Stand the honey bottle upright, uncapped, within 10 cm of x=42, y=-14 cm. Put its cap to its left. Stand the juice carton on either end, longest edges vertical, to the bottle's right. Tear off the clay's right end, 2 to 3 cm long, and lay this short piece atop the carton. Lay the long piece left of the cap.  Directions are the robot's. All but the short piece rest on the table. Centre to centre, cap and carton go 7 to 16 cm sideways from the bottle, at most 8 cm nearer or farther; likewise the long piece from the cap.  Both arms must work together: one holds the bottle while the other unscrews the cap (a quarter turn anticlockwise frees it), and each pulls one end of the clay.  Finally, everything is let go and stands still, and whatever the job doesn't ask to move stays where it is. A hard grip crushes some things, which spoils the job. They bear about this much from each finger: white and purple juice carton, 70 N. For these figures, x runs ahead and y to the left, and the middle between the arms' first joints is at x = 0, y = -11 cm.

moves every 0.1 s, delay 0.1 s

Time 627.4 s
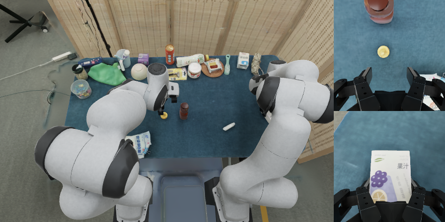C565 R647772368518589457408500461058e594634318 L487736361500600499502499400062e456607269

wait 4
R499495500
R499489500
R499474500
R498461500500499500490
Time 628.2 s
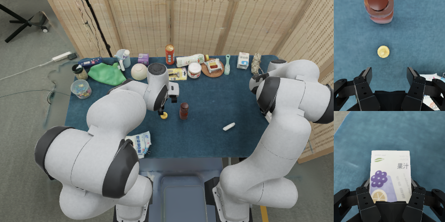C565 R647770368518589457408500461058e593632317 L487736361500600499502499400062e456607269

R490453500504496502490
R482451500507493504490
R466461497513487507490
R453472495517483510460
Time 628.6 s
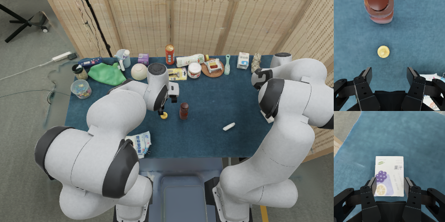C565 R644757370518591462409501459044e591626310 L487736361500600499502499400062e456607269

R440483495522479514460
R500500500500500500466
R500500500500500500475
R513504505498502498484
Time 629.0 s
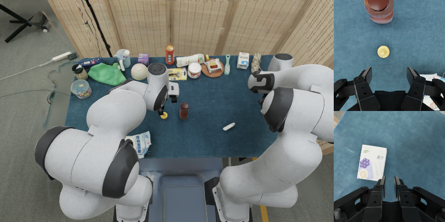C565 R633751369514596475414499449012e587617298 L487736361500600499502499400062e456607269

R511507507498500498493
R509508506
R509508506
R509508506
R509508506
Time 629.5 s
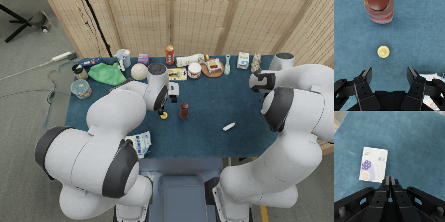C565 R634750369514596475414500450001e588617298 L487736361500600499502499400062e456607269

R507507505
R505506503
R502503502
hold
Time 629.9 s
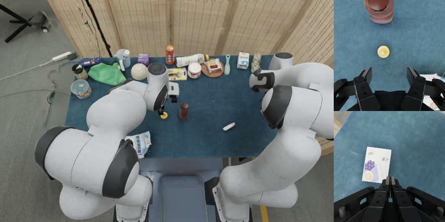C565 R636752370516595473414500449001e588618301 L487736361500600499502499400062e456607269

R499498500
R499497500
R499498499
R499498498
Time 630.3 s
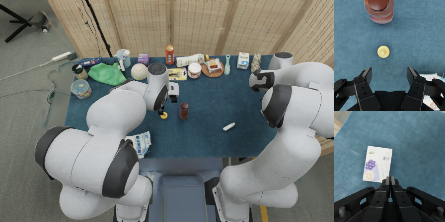C565 R636753371516595473414500449001e589619302 L487736361500600499502499400062e456607269

R499498498
R500498498500501500540
R500499499500501500540
R502499500499502499540
R505500501498503498540
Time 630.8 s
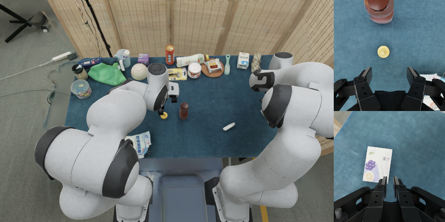C565 R636753370516595473413500450017e589619302 L487736361500600499502499400062e456607269

R508501503496503498540
R510504505495504497540
R512507507495504497540
R513509508494505497539
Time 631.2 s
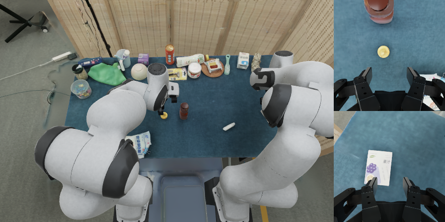C565 R637751370516594469412500453050e589620302 L487736361500600499502499400062e456607269

R514510508494505497530
R515510508493505497522
R515511508494504496513
R515511508494504496505
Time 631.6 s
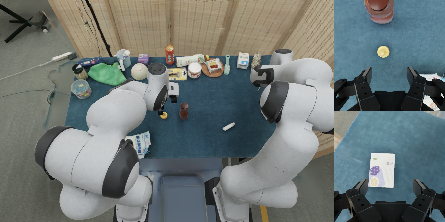C565 R640752371517591463409500458082e590623307 L487736361500600499502499400062e456607269

R513514506495503497500
R512517504495503498500
R510521500497502498500
R509524498
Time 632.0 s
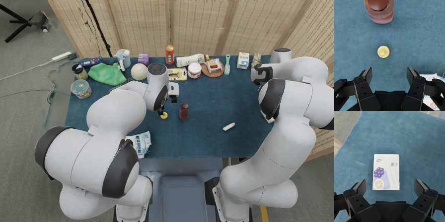C565 R643755372517589459408500461084e591626311 L487736361500600499502499400062e456607269

R507527496
R508528496
R508529497
R508530495
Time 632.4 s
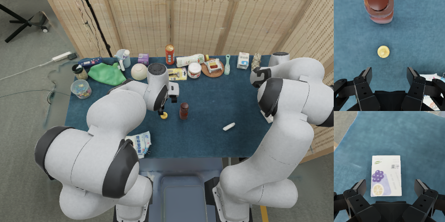C565 R644761369517588456407499462084e592629314 L487736361500600499502499400062e456607269

R508528495
R507526494
R506521496
R505516497
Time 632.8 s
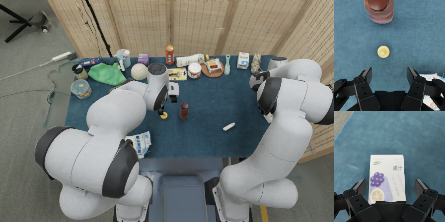C565 R645768367517588456407499462084e593632316 L487736361500600499502499400062e456607269

R504512499
R504508501
R504507501
R504506501
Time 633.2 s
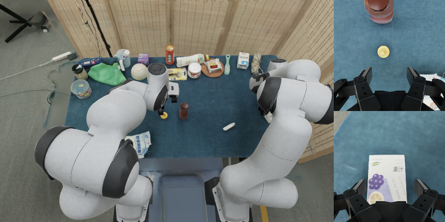C565 R646769367517588456407499462084e594632317 L487736361500600499502499400062e456607269

R504506501502499499460
R503506500501499499460
R501504500500499499460
R500503501500499500460
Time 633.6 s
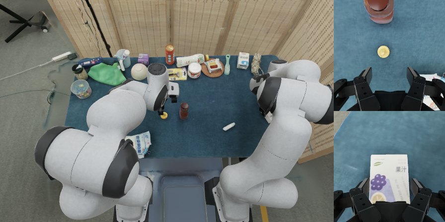C565 R647771367518589457407500462068e594633317 L487736361500600499502499400062e456607269

R499501501500499500460
R498500501500500500460
R498501501500500500460
R498501501500500500460
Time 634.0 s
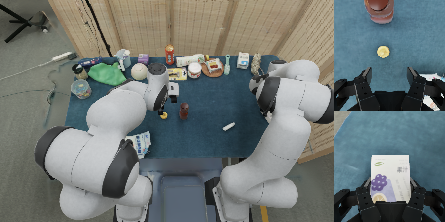C565 R647771367518588457408501462058e593633318 L487736361500600499502499400062e456607269

R498501501
R498501501
R498501501
R498501501
R498501501
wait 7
R498497501
R498493501
R499482501
R499471500
R499458499501500501490
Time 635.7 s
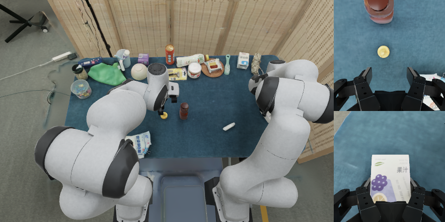C565 R646771367519588457408501461058e593632317 L487736361500600499502499400062e456607269

R499445497
R488443494505496504490
R478445492509492506490
R461455490514487510490
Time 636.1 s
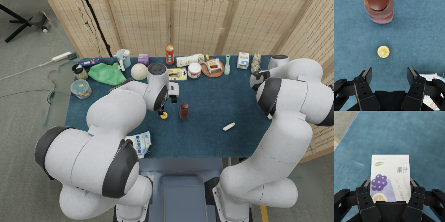C565 R645762370520590461409502459058e591628313 L487736361500600499502499400062e456607269

R448464490519483513490
R439471489522480515490
R435473487523478517490
R436473486523478518490
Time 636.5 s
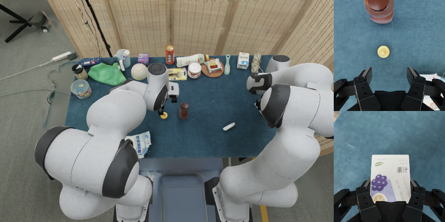C565 R630755372513597480416500445058e587618300 L487736361500600499502499400062e456607269

R438473487523478518490
R441472488522478519490
R443473490522477519490
R443476492521477520490
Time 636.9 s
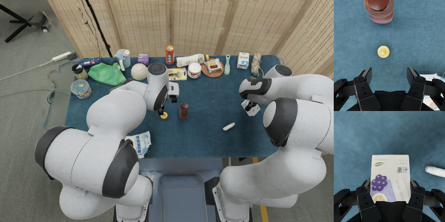C565 R609752370494600503430497429058e584612288 L487736361500600499502499400062e456607269

R443478494520477520490
R442483496519476521490
R439486498518476523490
R436489499516476525490
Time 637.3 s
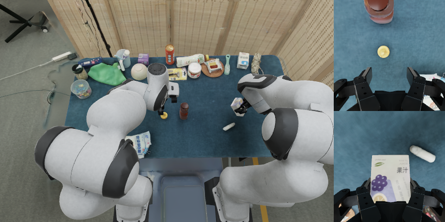C565 R592750368470594516447498415058e581610282 L487736361500600499502499400062e456607269

R436490501516476526490
R436491504514476527490
R437494506513476528490
R437496509511476530490
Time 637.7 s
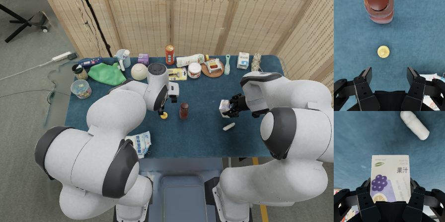C565 R573749365443581517468497405058e580610284 L487736361500600499502499400062e456607269

R437497512510477530490
R443501514509479529490
R448504515508481527490
R462510515506486522490
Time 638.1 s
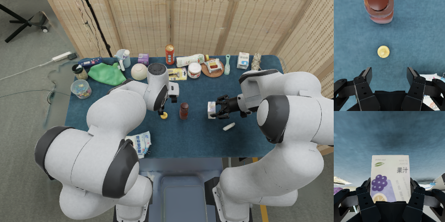C565 R554751364422562505490496401058e582615295 L487736361500600499502499400062e456607269

R473515515505490518490
R486516514505494513490
R493513514505497510490
R497506514506498508490
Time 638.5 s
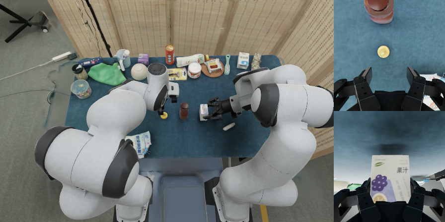C565 R546759364415552497501495400058e583622308 L487736361500600499502499400062e456607269

R498500514506499507490
R498495513506500507490
R498495513505500506490
R498496513505500505490
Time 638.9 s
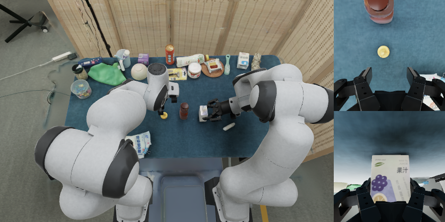C565 R546762364414550496502496400058e585626312 L487736361500600499502499400062e456607269

R498497513505500505490
R498497513505500505490
R497497513504500504490
R497496513504500504490
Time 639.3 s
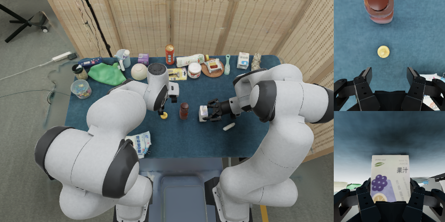C565 R546762364413549496502496400058e585626312 L487736361500600499502499400062e456607269

R497496513504500504490
R497496513504500504490
R497496512504500504490
R498496512504500504490
R498496512504500504490
R498496510504500504490
R498496508504500503490
R498496508503500503490
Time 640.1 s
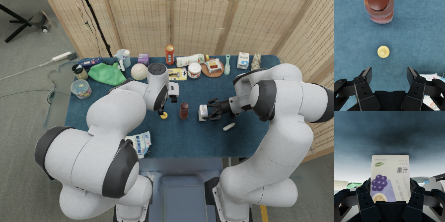C565 R546763366413549497502497400058e585627313 L487736361500600499502499400062e456607269

R498496508503500503490
R498496503503500503490
R499496499503500503490
R499496499503500503527
R499496499503500503527
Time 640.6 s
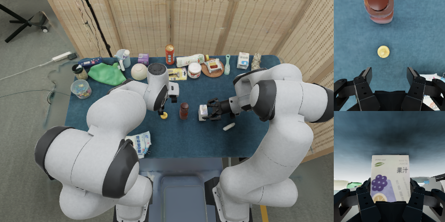C565 R546763366413548497502497400058e585627313 L487736361500600499502499400062e456607269

R499496499503500503527
R499495500503500502520
R499493501503501502512
R500492502503501502500
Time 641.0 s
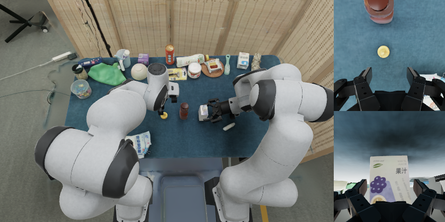C565 R545763365412548497502497400083e585627314 L487736361500600499502499400062e456607269

R500493501503500502500
R501493500
R500494499
R499494499
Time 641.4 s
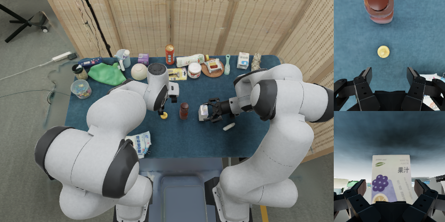C565 R545763366412547498502500400084e586627314 L487736361500600499502499400062e456607269

R499495499
R499496499
R499497499
R500498499
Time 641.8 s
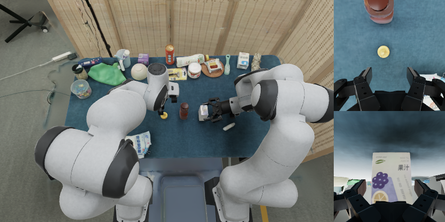C565 R545762366411546498502500400084e586627313 L487736361500600499502499400062e456607269

hold
R505498499
R509496500
R522490500
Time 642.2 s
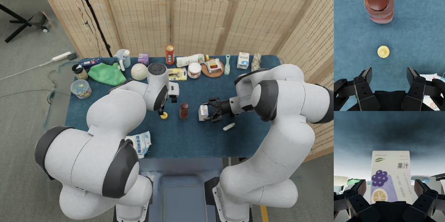C565 R545761366411546498502501400084e586626312 L487736361500600499502499400062e456607269

R533484499
R546477496499497495500
R554473494498495490500
R555470490499491481500
